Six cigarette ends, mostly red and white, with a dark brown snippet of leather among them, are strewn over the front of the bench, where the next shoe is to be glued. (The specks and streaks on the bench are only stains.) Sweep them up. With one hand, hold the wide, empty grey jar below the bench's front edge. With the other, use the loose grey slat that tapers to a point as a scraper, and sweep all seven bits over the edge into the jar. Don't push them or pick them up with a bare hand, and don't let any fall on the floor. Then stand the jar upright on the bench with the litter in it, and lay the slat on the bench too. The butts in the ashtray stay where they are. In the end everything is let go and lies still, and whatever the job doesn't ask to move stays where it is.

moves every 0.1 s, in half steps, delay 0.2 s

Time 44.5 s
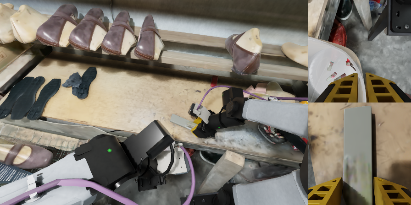C556 R549635310449584519543505590050 L511614266546589504515497401006

R498500521512498504500 L500466588506482496495
R499500515508500502500 L498476582506482496495
R500490509 L500476588507482495495
R500482504 L505470595510482494495
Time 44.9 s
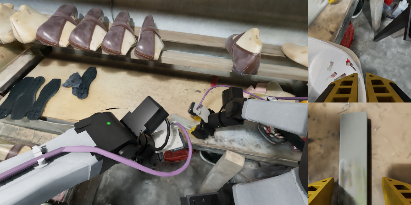C556 R548635313448582523543502590061 L509612278544589508527495404006

R502476501 L509464597511482492495
R507458490 L510464602514482491495
R515438479 L509464606514480491495
R516428474 L510466602514482491495
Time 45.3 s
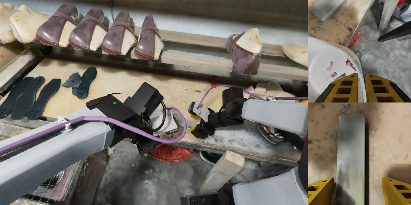C556 R548634313447582523542501591061 L506614289541591510537493407006

R521428459 L510466607515480492495
R525436443 L510466611515478492495
R527444439 L510464604515480492495
R513460453 L508482590515482492495
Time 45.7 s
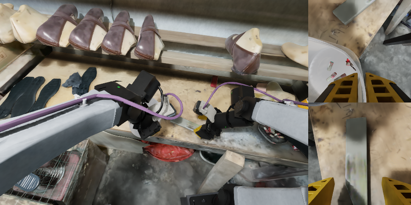C556 R551627310448581526544499590061 L506615301540591513545493411006

R499476468495494502500 L506498571514484494495
R493484478495494502500 L507502551514488494495
R496484487 L508506542512490495495
R498484490 L502506530508490497495
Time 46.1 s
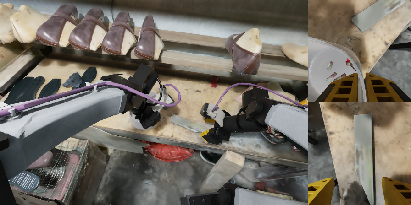C556 R554623304448581526544499590061 L506617310540590517550494413006

R497484492 L499508524507492499495
R499484497 L495506518504492500534
R502484501 L494506515504492502534
R501488503 L494504512502492501523
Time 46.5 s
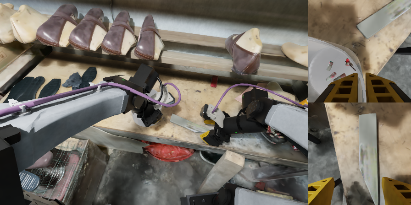C556 R554623303447581524542501591061 L508618313542588520550496414010

R502494501 L493504510501492503500
L491504509501492503500
L491504509501492503500
L489490508501492503500
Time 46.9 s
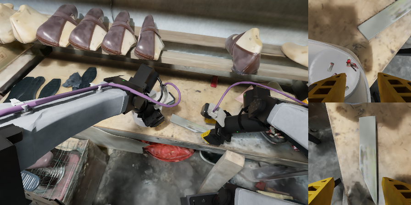C556 R554621303447581524542501591061 L508618314543588521550496414038

L488476505501494503500
L483448498
L478422491
L478404491
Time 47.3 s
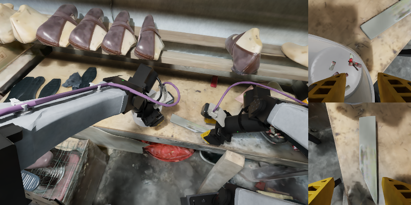C556 R554621303447581524542501591061 L507618314541588522552496415038

L474398484
L469408477505500498500
L467426472
L471438474
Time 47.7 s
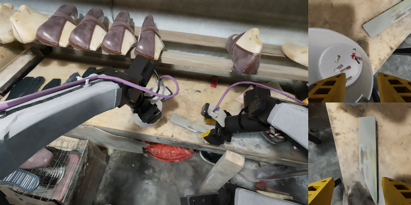C556 R554621303447581524542501591061 L504611314540589522554496416038

L478444477504506500500
L483444480505506498500
L485446481505506498500
L487446482506506496500
